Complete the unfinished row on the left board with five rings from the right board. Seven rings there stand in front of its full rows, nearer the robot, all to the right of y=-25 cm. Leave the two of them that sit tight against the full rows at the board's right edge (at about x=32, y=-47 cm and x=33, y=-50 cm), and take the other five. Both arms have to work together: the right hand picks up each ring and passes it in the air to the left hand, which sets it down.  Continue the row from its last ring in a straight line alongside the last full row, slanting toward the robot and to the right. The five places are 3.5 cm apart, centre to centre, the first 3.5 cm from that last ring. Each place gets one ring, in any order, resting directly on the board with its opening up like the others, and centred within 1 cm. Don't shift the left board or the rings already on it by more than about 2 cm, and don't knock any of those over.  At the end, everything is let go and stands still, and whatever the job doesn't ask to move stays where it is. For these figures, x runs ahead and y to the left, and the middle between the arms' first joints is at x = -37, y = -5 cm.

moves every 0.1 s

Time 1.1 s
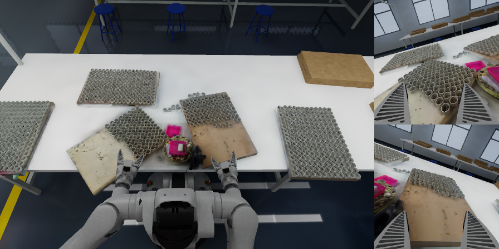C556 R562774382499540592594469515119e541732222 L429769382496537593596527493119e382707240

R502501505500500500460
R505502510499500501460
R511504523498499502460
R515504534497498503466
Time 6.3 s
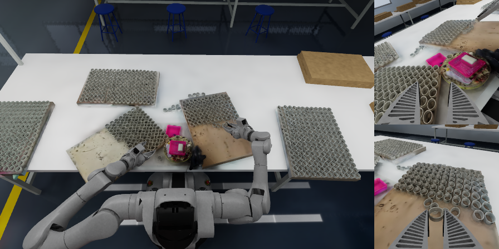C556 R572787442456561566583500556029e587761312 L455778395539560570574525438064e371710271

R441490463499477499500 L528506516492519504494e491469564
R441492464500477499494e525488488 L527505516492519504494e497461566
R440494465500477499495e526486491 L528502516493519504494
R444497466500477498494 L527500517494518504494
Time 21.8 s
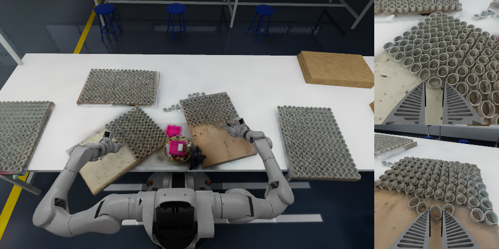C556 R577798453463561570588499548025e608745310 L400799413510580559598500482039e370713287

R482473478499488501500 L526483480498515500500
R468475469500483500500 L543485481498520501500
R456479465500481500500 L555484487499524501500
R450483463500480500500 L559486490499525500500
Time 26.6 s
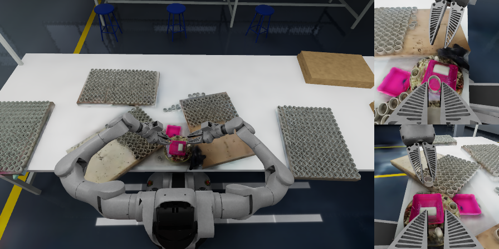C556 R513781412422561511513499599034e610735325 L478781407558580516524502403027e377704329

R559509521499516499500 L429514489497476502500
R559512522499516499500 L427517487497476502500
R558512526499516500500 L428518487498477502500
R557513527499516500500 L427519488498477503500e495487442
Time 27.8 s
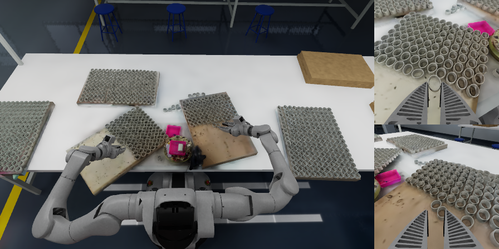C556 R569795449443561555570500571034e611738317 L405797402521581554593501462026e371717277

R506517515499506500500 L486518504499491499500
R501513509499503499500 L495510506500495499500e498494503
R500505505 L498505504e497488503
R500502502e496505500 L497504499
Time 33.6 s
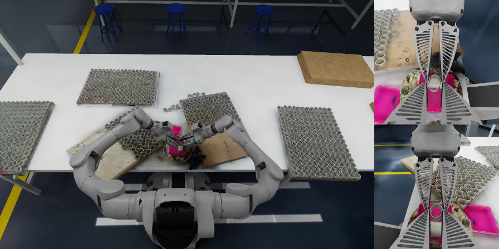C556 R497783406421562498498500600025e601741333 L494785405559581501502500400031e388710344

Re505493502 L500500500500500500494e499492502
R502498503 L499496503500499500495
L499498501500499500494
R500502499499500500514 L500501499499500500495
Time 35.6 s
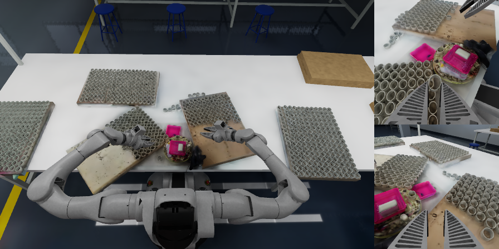C556 R537782428439560551563498577034e617732307 L454780405547579540560504420026e370697302

R542526521496525501500 L420534467494465500500e496562423
R541523526498525500500 L407539464493460499500e500562417
R540522530498526500500e477535500 L400543462492458499500e505554419
R534522531499525501500e470541506 L415546464492462499500e510543436
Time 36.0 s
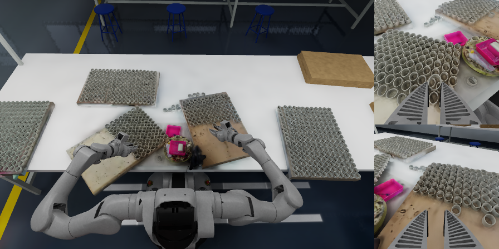C556 R554791440461562569587499550034e612742305 L424788398526580555589502455026e370714281

R527520532499525501500 L442539475495471499500
R517519527500521501500 L465526493499479499500
R507515522500516501500 L475523501499483499500e502503492
R502512514500509501500 L488517504499489499500e496488501
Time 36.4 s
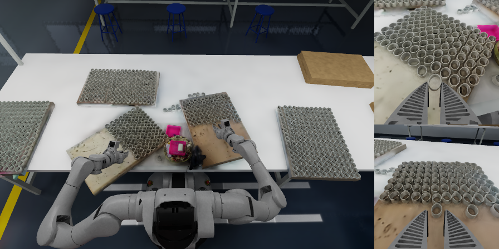C556 R560798450480562576597500525034e600754308 L411798395511581558598500482026e373722272

R500507509500504501500 L493513504500494501500
R502504505 L498507501
R502500503 L498502501e498494501
R503499502 L497500500e498493501
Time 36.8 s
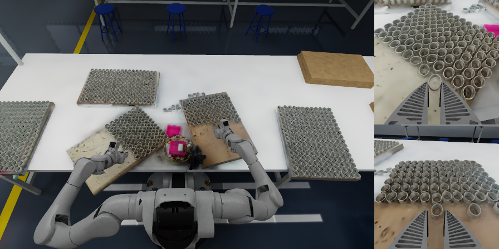C556 R560800451481562576597501523034e598755309 L410801396508581558599500485026e372720273

R503499502 L497501499
R502499502 L499501499
R502499502
hold
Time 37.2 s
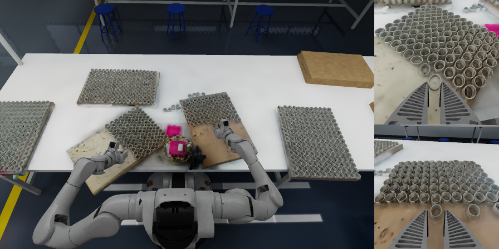C556 R560800452482562577597500523034e598755310 L410801396508581558599500485026e372719273

hold
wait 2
R499503503 L500504504
R498507506 L500508509
R498507507 L499508512
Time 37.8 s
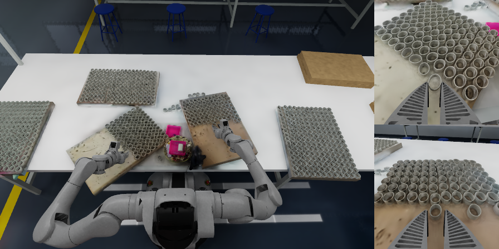C556 R560802453482562577597500523034e597756310 L410804397508582557599500486026e372718275

R498506507 L499506512e496491513
R498504505 L499504509e497490510
R498502503 L500505505
R499500502500500500495 L500504502
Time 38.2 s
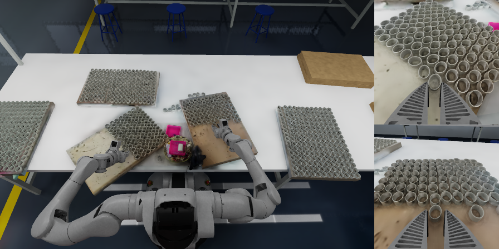C556 R560804455482562577597500523034e596756311 L410806400508581558599500486026e371716278

R499500501500500500495 L499501503
R499500500500500500494 L500500503500501500514
R500501499500500500494 L500499502500501500507
R500501499500500500494 L499499502
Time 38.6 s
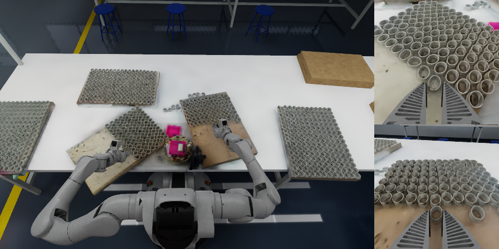C556 R560803455482561577597500523025e596756312 L410806400509581557599500485034e371716278

R500501499500500500494
R500501499500500500495
R500501499500500500495
R500501499500500500507
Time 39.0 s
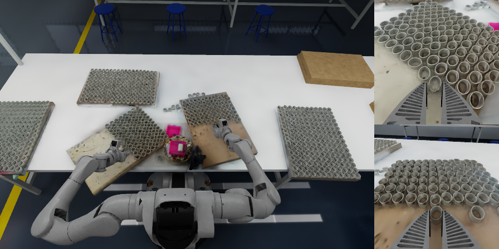C556 R560803455482561577597500523025e596756312 L410806401509581558599500485033e371716278

hold
R500496498 L500496497
R500492497 L499492494
R499482493499496500500 L505484488500504500500
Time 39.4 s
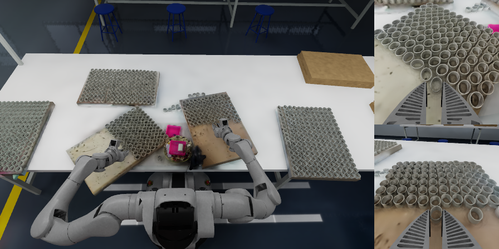C556 R560801455482561577597500523025e597755311 L409802400509581558599501484033e371715277

R497475488499491500500 L510479483499508500500
R487472477499483500500 L530478486499517499500
R476474466499477500500 L546479491499524500500e494470514
R467479459499474499500 L557480498499527500505e494463531
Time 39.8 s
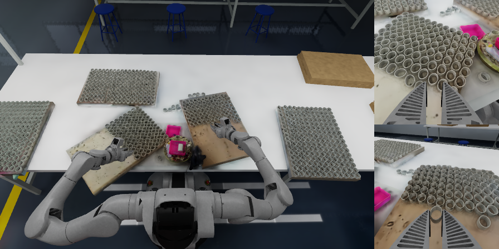C556 R552790445462561569588501547025e607746309 L422793397524581554592499460033e370707279

R462482458500473499500 L563484503499529501505
R460486458501473499500e517478494 L563485509501529501500
R459487460501473499500e511484500 L563483514502528501500
R454491461500473500500 L564484514502528500500
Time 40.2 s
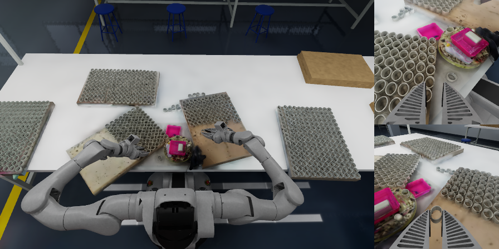C556 R534786426439562549563501577025e614738308 L446793395541583538572496431036e370696296

R452489464501473500500 L566473525504530500500e506531564
R452486471502473500500 L580466530506536499500e513548577
R451486474502473500500 L600466528505543499500e523549596
R451484482503474501500e479512538 L612465527505548499500e535538609
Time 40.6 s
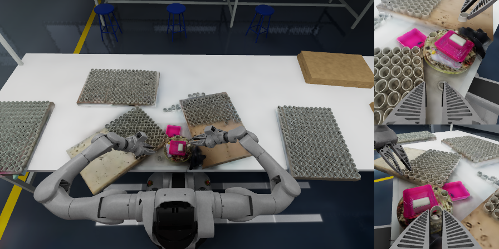C556 R515786410425563522529502596025e612737316 L459793398550582528554495416036e372704310

R451484487503474501500e473514543 L616464527505552500500e546524617
R456488493502478502500 L605466522506548501500e550509608
R463487500503482502500 L589469518506543502500e550496593
R475490504502490501500 L560474515506528501500e538489562
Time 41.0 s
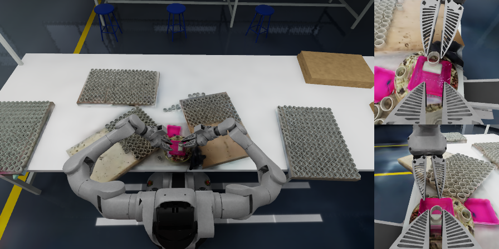C556 R500784405422562500501501600025e603742329 L488789403558582502509496400036e383711338

R483491505502495501500 L533476515505511499500
R493495504e500494508 L512491505502503499500
R498497502e503493504 L506497500
R501494504 L502499500
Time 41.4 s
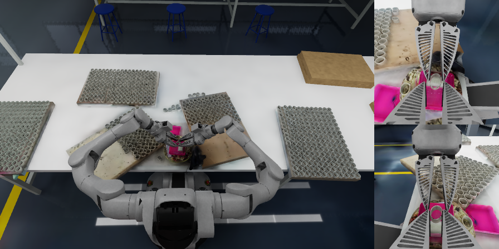C556 R497784406421562498498500600025e601741332 L493785406558581501503499400036e387709344

R500496503
R499496502
R499496502
R500498501
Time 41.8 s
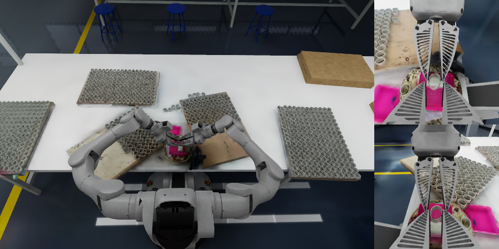C556 R497783406421562499498500600025e601740332 L493785406559581501503500400036e387709344

hold
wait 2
L502501500
L503502501
L503501501500500500495
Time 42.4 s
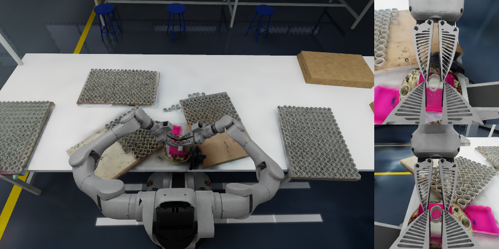C556 R497783406421561499498500600025e601740332 L494785406559581501502500400036e388709344

L501500501500499500495
Re505493502 L500500501500499500494
Re505493502 L500500500500500500494e499494501
R502498502 L501499499500500500495e499494501
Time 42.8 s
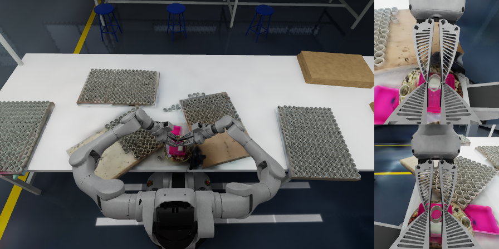C556 R497783406421562499498500600025e602739333 L494786406559581501503500400027e388708345

L500497501500500500494
R499501500500500500514 L500499499500500500494
R499501499500500500510 L500500499500500500494
R499501499499500500506 L500500499500500500495
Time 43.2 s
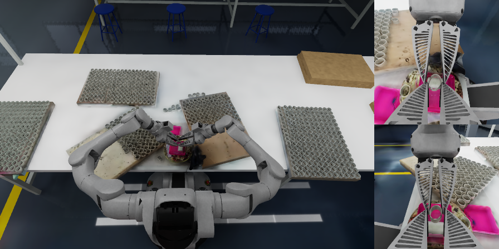C556 R497783406421562499498500600034e602739333 L494785406559581501503500400025e388708345

L500501500500500500507
hold
hold
R506500500500501500500 L496499500500499500500
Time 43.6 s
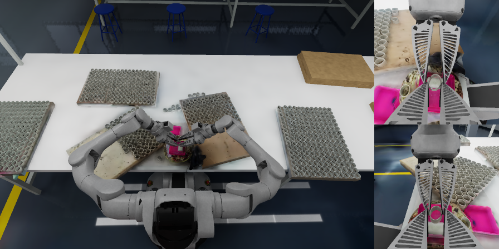C556 R497782406421561499498500600034e603738332 L494785406559581501503500400025e387707344

R511499501500502500500 L491499500500498500500
R525499505500510500500 L479499499500492500500
R535500507500516500500 L468500496500487500500
R551509509499522498500 L455505490499482501500
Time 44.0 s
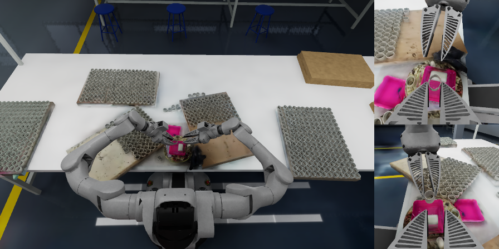C556 R507779411421560513515498599034e610735325 L486782406559580510516501401025e381706335

R558512513498526498500 L448508487498479501500
R561516515497527498500 L444513483498478502500
R560519515497527498500 L443515481497478502500
R558519518497527498500e509495464 L443518479497478502500
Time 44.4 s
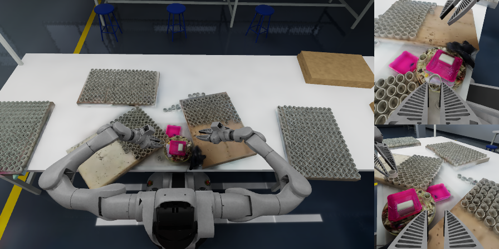C556 R530779423432560542551497586034e620726309 L467782402554579528545500411025e372699315

R556519519497526499500e499511470 L443517480498478502500e493469442
R551530513495527501500 L443518479498479503500e493519439
R551529516496527500500 L441526469495475501500e493556432
R550523521497527500500e484535489 L429532462493469500500e495567421
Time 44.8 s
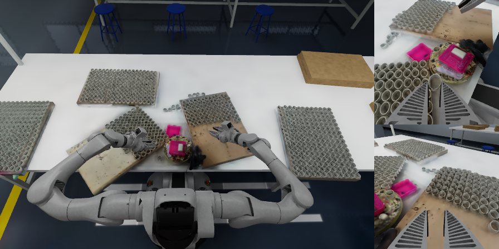C556 R552784433453561564580498560034e618731301 L455781402547579540560504420025e370698300

R549519525498527501500e478541497 L414534460493464500500e498565411
R546517529499527501500 L405539458493462500500e503555409
R546513534500527501500 L411542456492464500500e509542417
R541514534500526501500 L435542462493471499500e512529440
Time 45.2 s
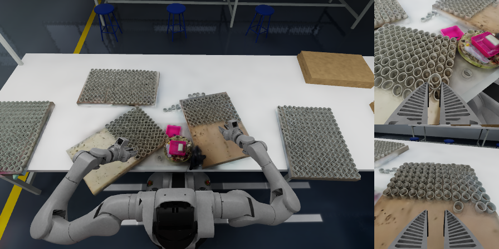C556 R572792445480562576597499526034e609745303 L426789392527580553588502452025e371716275

R536514533500526501500 L457531478496477499500
R524513528500522501500e462531523 L472525491498482499500
R515512524501518501500e463526521 L480522499499486499500e504504489
R508510517501511501500 L490515504500491499500e497490497
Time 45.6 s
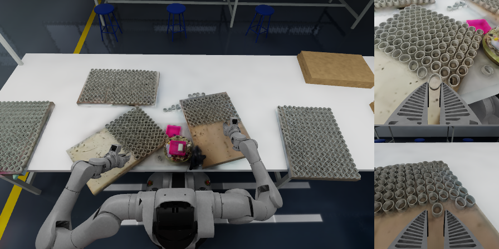C556 R581798455502562578600500498034e597756310 L415798389515581557597500474025e374722267

R503507511501505501500 L495513502500495500500
R504502507 L499508500
R503500503 L498503500e498493501
R502498502 L497501500e498493501
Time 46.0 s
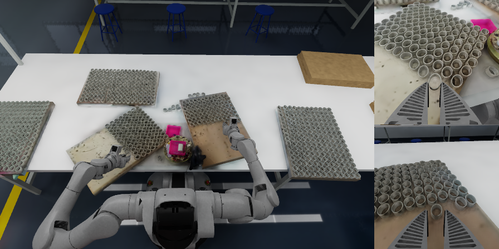C556 R581800457504562579600501495034e594757312 L415800390514581557597500477025e374719267

R501498501 L498502498
R502499501 L498502499
R502499501 L498501500
hold
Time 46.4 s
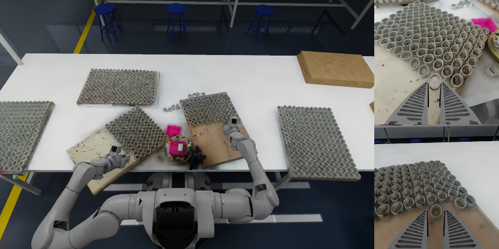C556 R582800457504562579600500495034e594757312 L415801389513581557597500477025e373719267

hold
hold
R500503503 L500504504
R500507506 L500508507
R500509507 L501508509e495489512
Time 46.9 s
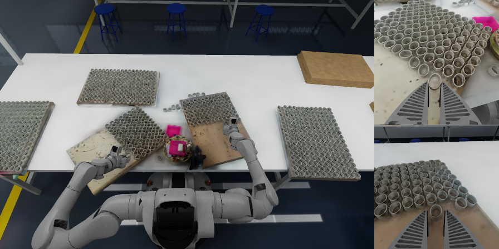C556 R582802458504562579600500495034e594757312 L415803391513581557597500477025e373718269

R501507507 L501507510e494487513
R500505505 L502509505
R500503504 L501507503
R500501502500500500495 L500503503
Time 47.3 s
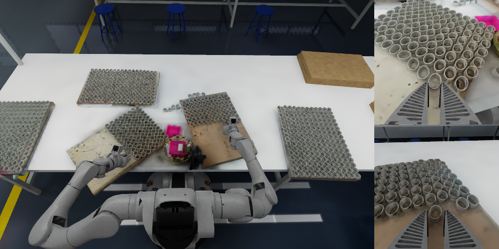C556 R582803460504561579600500495034e593758313 L415806393513581557597500477025e372715272

R500500501500500500495 L501501503
R499500501500500500494 L501500502500500500514
R499501501500500500494 L500499502500500500508
R500501500500500500494
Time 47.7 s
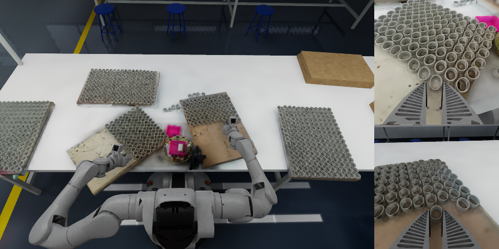C556 R582803460504561579600500495025e593758314 L415806394513581557597500477034e371715272

R501500500500500500494
R500500500500500500495
R500500500500500500495
R500500500500500500507
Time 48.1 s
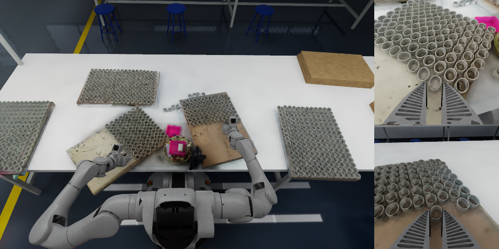C556 R582803460504561579600500495025e593758314 L415806394513581557597500477033e371715272

hold
R500496499 L499497497
R500491497 L499494495
R497481492499495500500 L501486490500504500500
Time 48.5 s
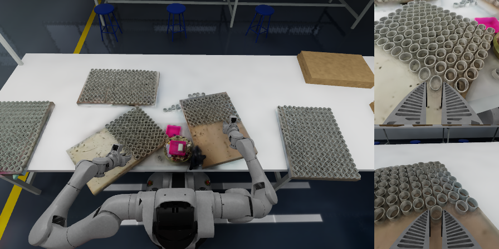C556 R582800460504561579600500495025e594757313 L415803393514581557597500476033e371714272

R492475486499491500500 L503480485500508500500e498483487
R478475475499482499500 L519479489499514500500e495475500
R463480465499475499500 L536482493498519501500
R456486457498472499500 L545480503500523501505
